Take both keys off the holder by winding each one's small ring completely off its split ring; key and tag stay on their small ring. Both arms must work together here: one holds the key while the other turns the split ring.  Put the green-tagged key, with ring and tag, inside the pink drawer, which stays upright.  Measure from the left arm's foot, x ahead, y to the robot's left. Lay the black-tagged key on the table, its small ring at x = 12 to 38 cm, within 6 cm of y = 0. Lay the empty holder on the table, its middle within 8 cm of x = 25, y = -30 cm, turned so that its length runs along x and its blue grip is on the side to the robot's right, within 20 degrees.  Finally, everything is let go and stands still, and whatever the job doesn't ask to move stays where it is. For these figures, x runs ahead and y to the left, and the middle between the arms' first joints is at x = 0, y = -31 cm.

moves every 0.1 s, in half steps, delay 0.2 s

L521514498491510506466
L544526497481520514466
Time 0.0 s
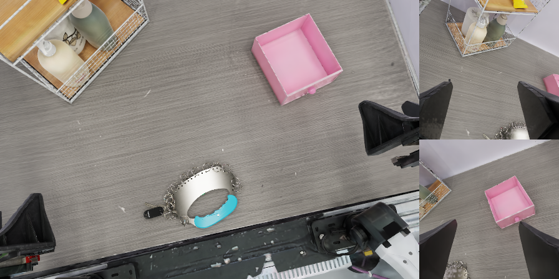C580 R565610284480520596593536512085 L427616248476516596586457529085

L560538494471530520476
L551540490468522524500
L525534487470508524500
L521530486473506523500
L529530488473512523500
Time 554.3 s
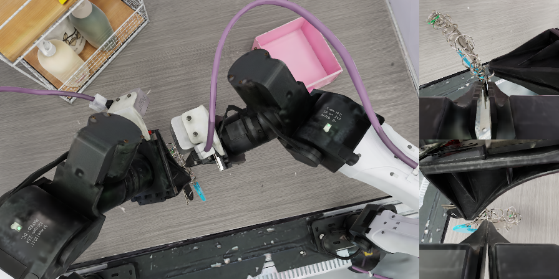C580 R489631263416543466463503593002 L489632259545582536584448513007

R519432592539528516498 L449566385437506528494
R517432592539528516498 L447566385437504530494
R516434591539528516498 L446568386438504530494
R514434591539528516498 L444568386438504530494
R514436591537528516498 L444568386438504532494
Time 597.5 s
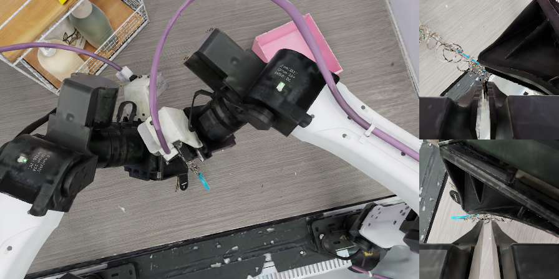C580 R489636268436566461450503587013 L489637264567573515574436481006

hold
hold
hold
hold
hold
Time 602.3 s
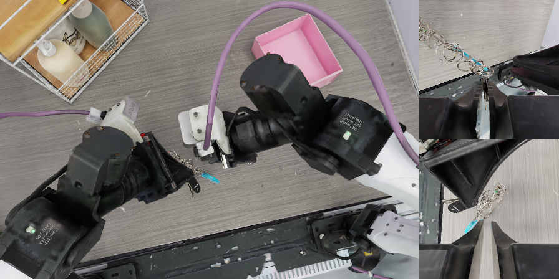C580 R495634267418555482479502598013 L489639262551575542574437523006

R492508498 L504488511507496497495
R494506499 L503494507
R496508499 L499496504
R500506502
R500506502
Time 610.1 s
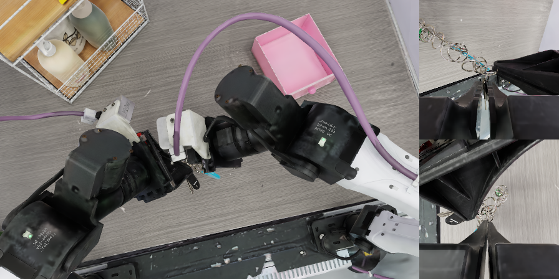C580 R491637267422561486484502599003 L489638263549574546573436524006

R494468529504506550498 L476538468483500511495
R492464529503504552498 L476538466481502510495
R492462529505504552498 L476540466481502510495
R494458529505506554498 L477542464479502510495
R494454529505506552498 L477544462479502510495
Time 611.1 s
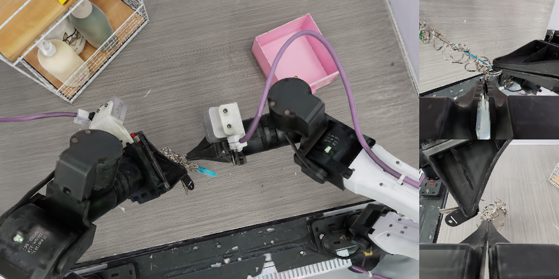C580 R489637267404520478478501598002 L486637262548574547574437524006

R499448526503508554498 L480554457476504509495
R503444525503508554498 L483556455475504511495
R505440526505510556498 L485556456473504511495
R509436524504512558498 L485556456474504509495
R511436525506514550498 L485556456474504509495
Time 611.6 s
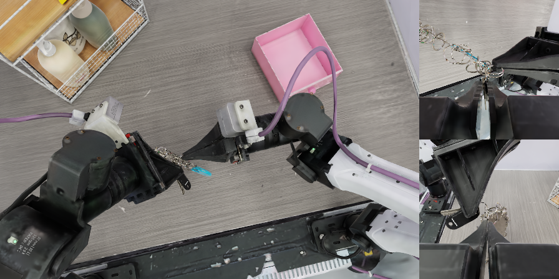C580 R487636267403497475475502597002 L485637263548574547574437525006

R515434524508516540498 L487554454474506509495
R517432524509518533498 L491552455474506509495
R517436524511518527498 L491554455474506509495
R517444528509520524498 L489558457473506511495
R517448528508520522498 L488560459473504513495
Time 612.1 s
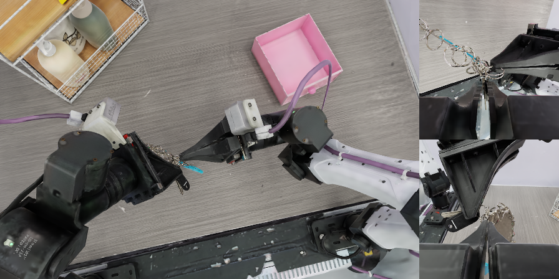C580 R487635267405484473472501596002 L484637262549573547573436524006

R515450528510520522498 L486558458473504513495
R511448527510520522498 L485554462475502513495
R509448526512518521498 L482554461474502515495
R505452526510518519498 L480558461474500517495
R501458523509516516498 L478560459472500519495
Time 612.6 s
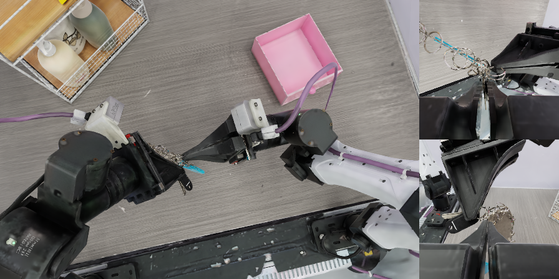C580 R488634267405482474473501596002 L486636262551572547572434523006

R500464518509514516498 L475564454470500518495
R499468516507512514498 L473568451467500520495
R499468514507510514498 L474568450467500520495
R499470512507508514498 L474570448465500519495
R500472510508508512498 L473570445465502521495
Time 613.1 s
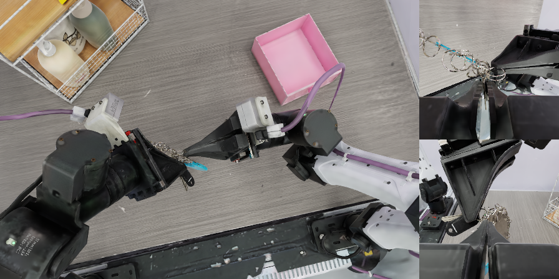C580 R489632268405480477477500597002 L486635264553569550571432520006

R498474508508506512498 L473572443463502521495
R499474506510504512498 L474572441463502521495
R499476506510504510498 L474572441463502521495
R499476504510504510498 L474574439461502520495
R499476504510504510498 L474574439461502520495
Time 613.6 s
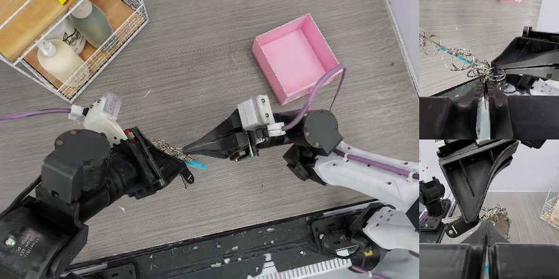C580 R488632269404480479479500598002 L486634265552568551570432520006

R501466515510510512498 L481560453470504514495
R501460523510514512498 L489548463478504510495
R501460523510516512498 L489546465478504510495
R499476514507508506498 L491546465478504510495
R495498503504502499498 L491548467476504509495
R493514494502496492498 L492550468475504511495
R492520490500494490498 L492546470478504510495
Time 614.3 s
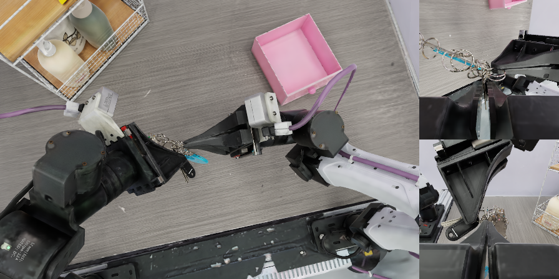C580 R489628271404476484484498599002 L487631267554563556568429516006

R491528486499492487498 L494542472478504510495
R492534482495490485498 L495538474480504508495
R490538478494488482498 L497536477482504506495
R489546473490486479498 L496532481484504507495
R490548471490484479498 L498530481484504507495
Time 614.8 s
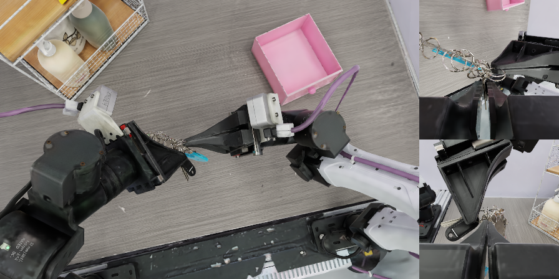C580 R489627272404476485486495599002 L487630268554562557568428515006

R490550471490484479498 L498532481484504507495
R490550471490484479498 L496532479482502506495
R490550471490484479498 L496532479482502506495
R490550471488484479498 L496534479482502506495
R490550471488484479498 L496534479482502506495
R491550476488484479498 L497534477482502506495
R492548478488486479498 L496534479482502506495
R494546480490486481498 L498532481484502507495
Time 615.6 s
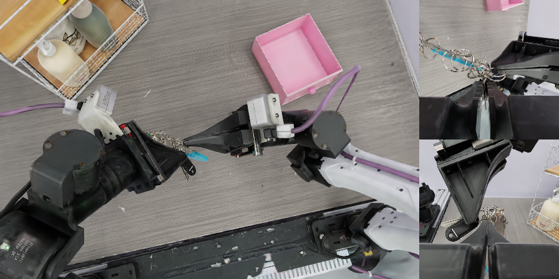C580 R489627272404476485486495599002 L487630268554562557568428514006

R495540483491488484498 L499526484487502505495
R499532487493490486498 L501516488491502502495
R498524489494492491498 L502510492
R499516494495494493498 L500502498
R500510498
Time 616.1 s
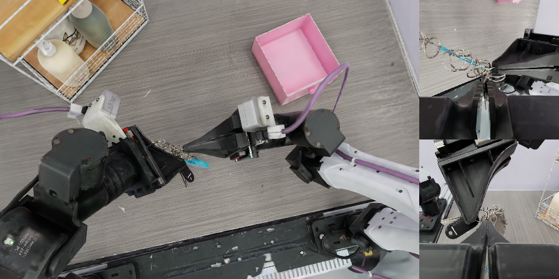C580 R488631269403482482482499598002 L486634265553568551570431519006

R500508500 L501496504
R500506502 L501494506
R500506502 L500494508
R500504502 L500492508
L500492508
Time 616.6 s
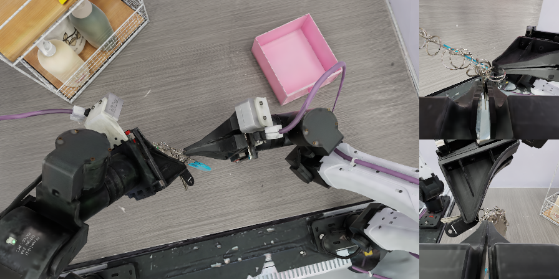C580 R489632269403483480480500598002 L486635264553569549570432520006

L500492508
L500492508
L500492508
L500490508
L500490508
L502490509
L502490509
L502490509
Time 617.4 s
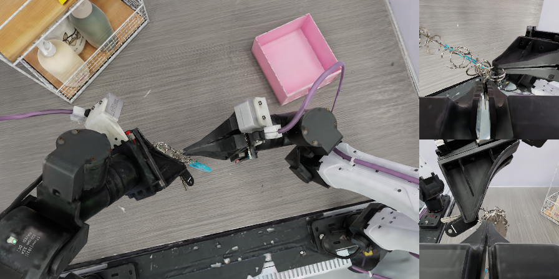C580 R488633269403484480479501598002 L486636264553569549570432520006

L503490507
R500498500500500500514 L503490507
R500498500500500500511 L503490507
R500500500500500500509 L503492507
R500504498 L503490505
R501508496 L503492505
R500508498 L502492502
R503510496499500487500 L502494502
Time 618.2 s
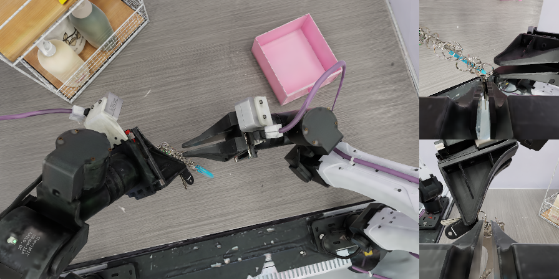C580 R488631269404483480480500598013 L486635265552569550570432520006

R507512497501500478500 L500494502
R509512494503498468500 L500496500
R514506491506496462500
R515514489505494458500 L500496500
R515532485500494453500
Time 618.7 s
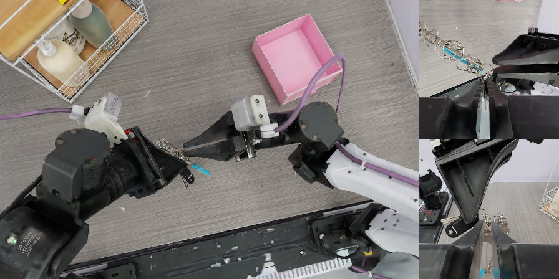C580 R488631269402490481481500598013 L486635265553568551570431519006

R515544485499494449500 L500496500
R514546482499494447500
R514538482501496449500
R513534478502496449500
R514532472502494449500
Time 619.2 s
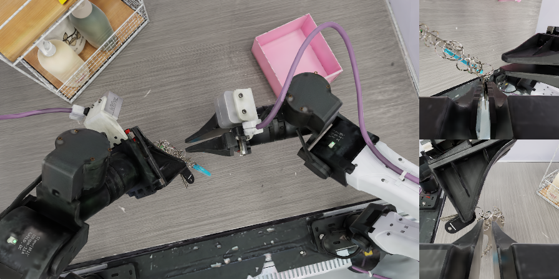C580 R489630271402512482482499598013 L486635265553568551570431519006

R514530474502494449500
R513532476503494447500
R513538476501494447500
R514540474499494445500
R514534474499494447500
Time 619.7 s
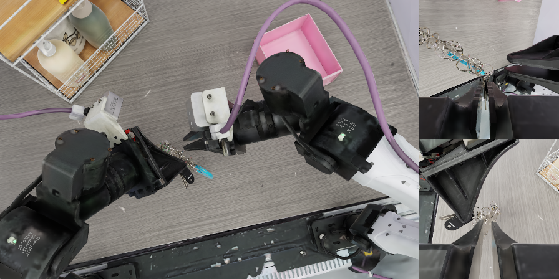C580 R488629271408535484482498598013 L486635265553568551570431519006

R516530475498494459500
R518530473496494471500
R522528474494496480500
R515520477494494489500
R507512477495492493500
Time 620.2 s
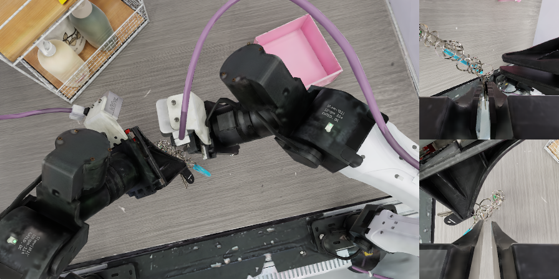C580 R489631271418555486483499598013 L486635265553568551570431519006

R505508477497492495500
R503506478496492497500
R501502486496494499500
R500500492
R499498496
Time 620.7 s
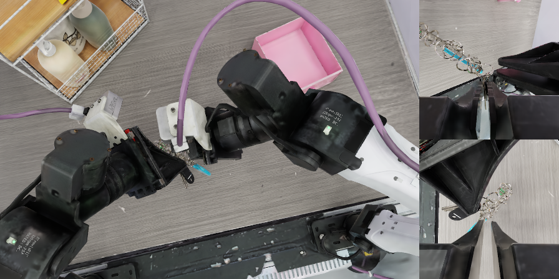C580 R490633269420558484481501598013 L486635265553568551570431519006

R497498495
R498498498
hold
hold
hold
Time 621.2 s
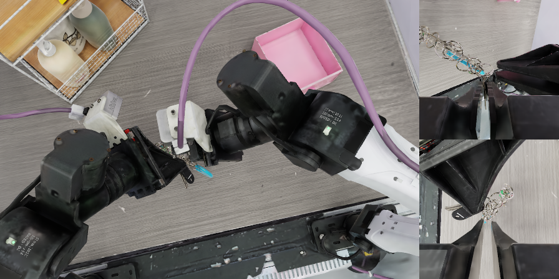C580 R490633268421558482480502598013 L486634265553568551570431519006

hold
hold
hold
hold
hold
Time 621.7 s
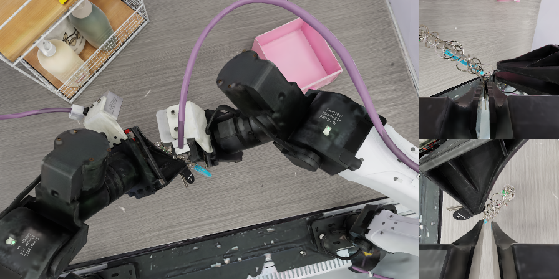C580 R490633267421558482479503598013 L486634265553568551570431519006

hold
hold
hold
hold
hold
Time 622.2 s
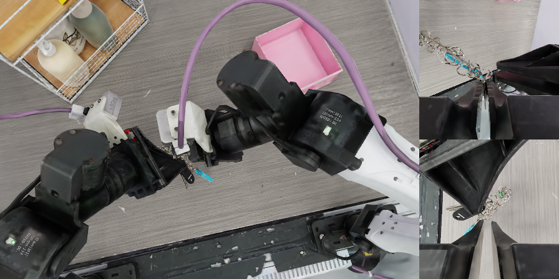C580 R490633267421558482479503598013 L487634265553568551570431519006

hold
hold
hold
hold
hold
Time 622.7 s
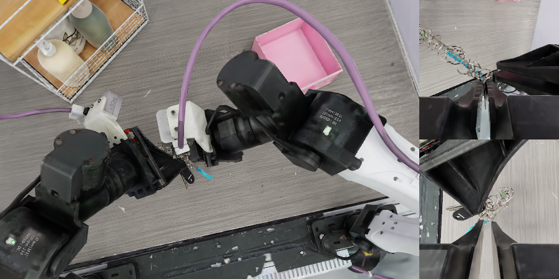C580 R490633267421558482479503598013 L487634265553568551570431519006

hold
hold
hold
hold
hold
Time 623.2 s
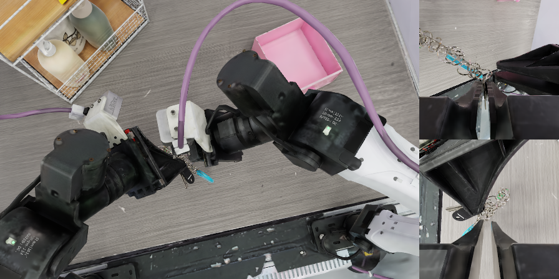C580 R490633268420558482479502598013 L487634265553568551570431519006

hold
hold
hold
hold
hold
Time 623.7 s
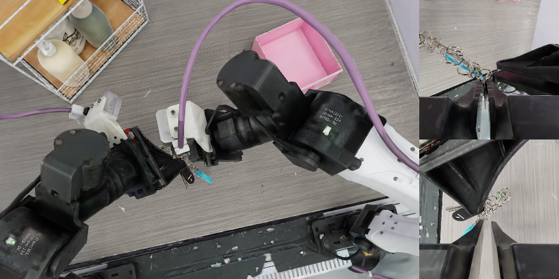C580 R490633268420558482479502598013 L487634265553568551570431519006

hold
hold
hold
hold
hold
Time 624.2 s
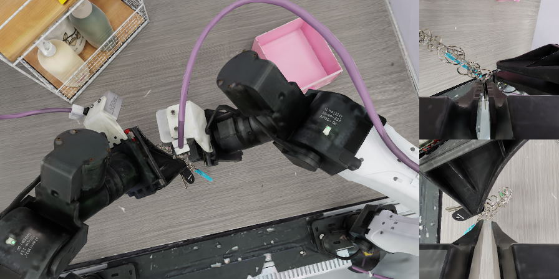C580 R490633268420558482479502598013 L487634265553568551570431519006

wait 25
R500502500498500510500 L500500500494502501495
R500504500496498520500 L500500500490502500496
R500506498491496531500 L502500498486502499495
R499486494491494541500 L504502499482504498496
R492464490494492550500 L503506496478504497496
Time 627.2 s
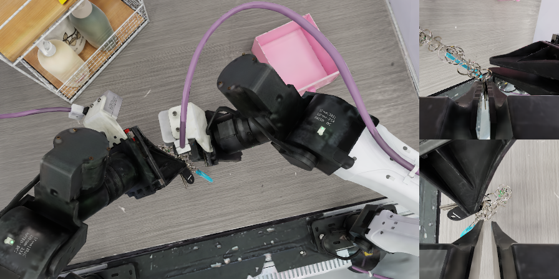C580 R490638268420557481479504598013 L487634265553569550570431520006

R488454487495490554500 L503506495476506497496
R486452489495490554500 L504506493476506497496
R488456489493488552500 L504506491476506497496
R489456492493488552500 L504506489476506497495
R492456490495488552500 L504506489476506497495
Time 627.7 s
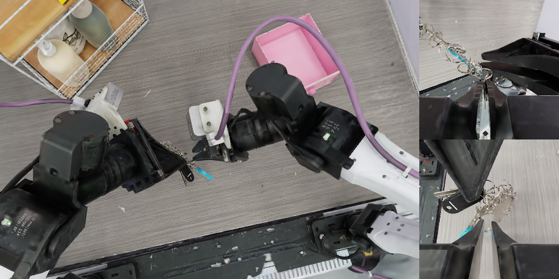C580 R491641268411540478479505598013 L486633266553572544570433525006

R494456489495488552500 L504506489474508497496
R495454487495488552500 L504506489475508495496
R494456489496488550500 L502506488475508495495
R496462491496488550500 L503506484474508497496
R495466493498490536500 L503506484480508498496
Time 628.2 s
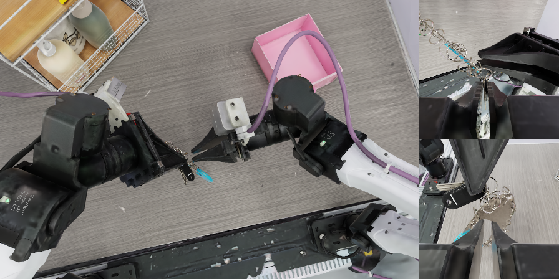C580 R491641268404514474475506597013 L487633266555576535569435532006

R499460494502494527500 L505506485484508497496
R500454492504496519500 L503508484488506498495
R502464492503496513500 L503506486490506498496
R504478493501498506500 L502506488492506498495
R503488495 L502506490492506498496
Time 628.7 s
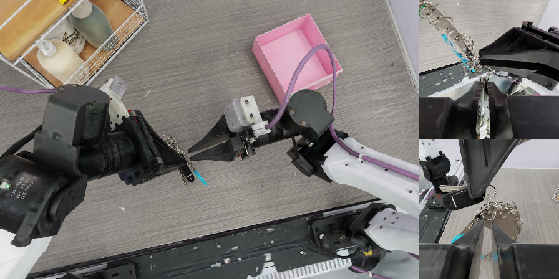C580 R490640268404498471471504596013 L487633266556578529569437535006

R503492496 L502506492494504499496
R503494496 L501504496
R502494498
R500494498
hold
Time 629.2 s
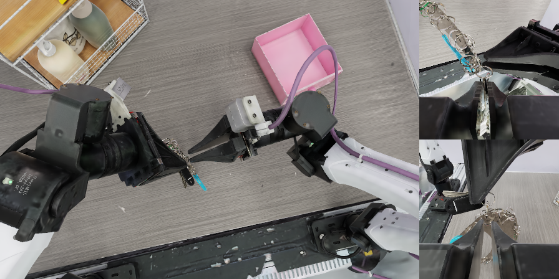C580 R490637267405495470470503595013 L487634265557578526570438536006

hold
hold
hold
hold
hold
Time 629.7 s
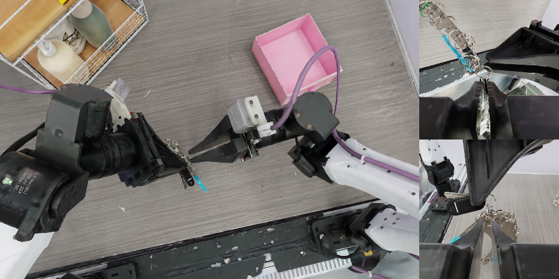C580 R491637267405495470470502595013 L487634264557578525570438536006

hold
hold
hold
hold
hold
hold
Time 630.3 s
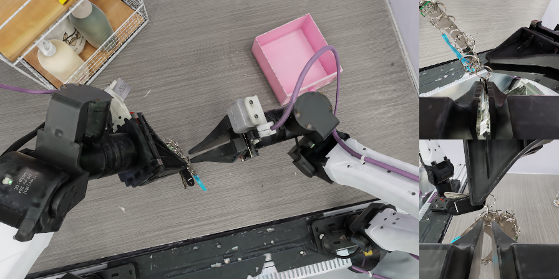C580 R491637267405495470470502595013 L487634264557578525570438536006

hold
hold
hold
hold
hold
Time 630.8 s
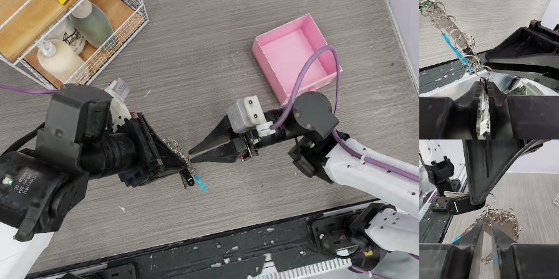C580 R491637267405495470470503595013 L487634264557578525570438536006

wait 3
R498498500499500504500
R496498499498502508500
R495496497498504512500
R495500497495504513500
R495508493491504512500
R494510489491504512500
R495508487492502511500
R497504487494500507500
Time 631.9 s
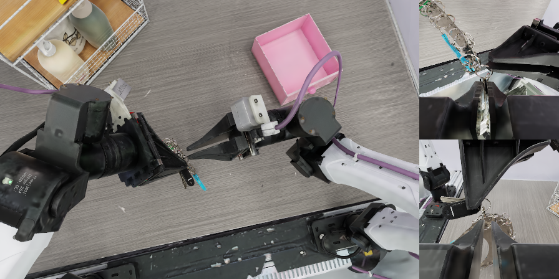C580 R490635268404489473473500596013 L487634264557578525570438536006

R498504489495498503500
R498506489
R498510489
R498512489
R498512491
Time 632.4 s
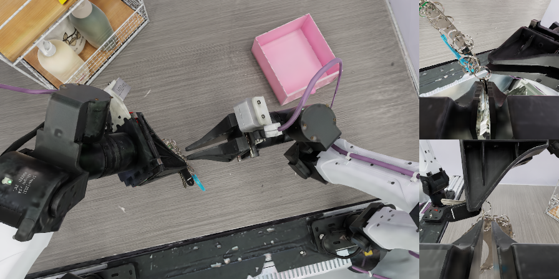C580 R489635268404485474474500597013 L487634265557578526570438536006

R499508494
R500504498
hold
hold
hold
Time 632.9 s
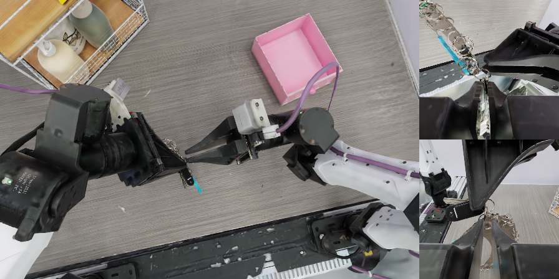C580 R489636267405485474473502596013 L487634265557578526570438536006

hold
hold
hold
hold
hold
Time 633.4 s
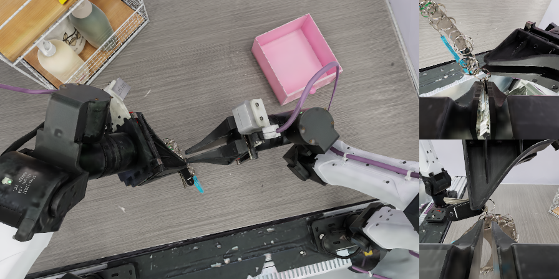C580 R489636267405485474473502596013 L487634265557578526570438536005

hold
hold
hold
hold
hold
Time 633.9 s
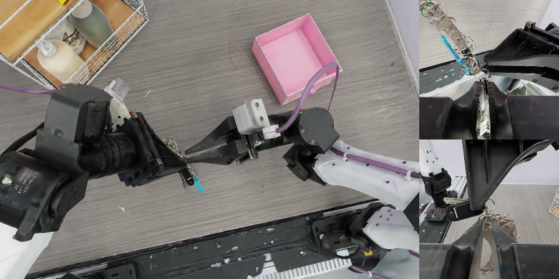C580 R489636267405485474473502596013 L487634265557578526570438536005

hold
hold
hold
hold
hold
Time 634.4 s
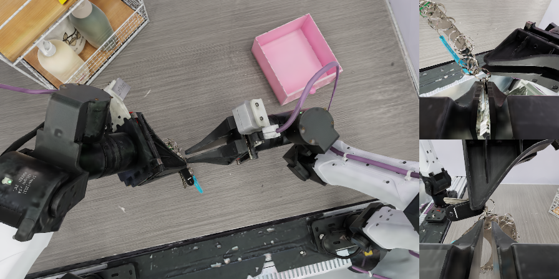C580 R489636267405485474473502596013 L487634265557578526570438536005

hold
hold
hold
hold
hold
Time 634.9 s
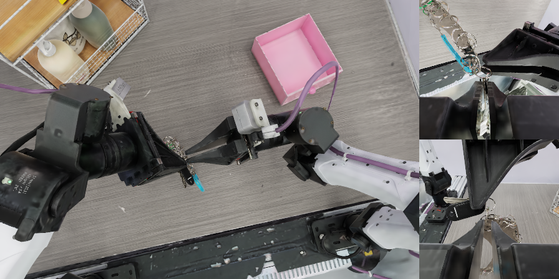C580 R489636267405485474473503596013 L487634265557578526570438536005

hold
hold
hold
hold
hold
